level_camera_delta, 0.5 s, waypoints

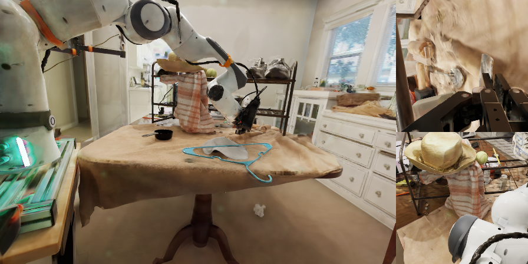R 277 195 936, 61 53 59, -34 84 -41, 6. Camera 256, 1 24 97, 100 -6 0

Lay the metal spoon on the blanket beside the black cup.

R415441375499481501494
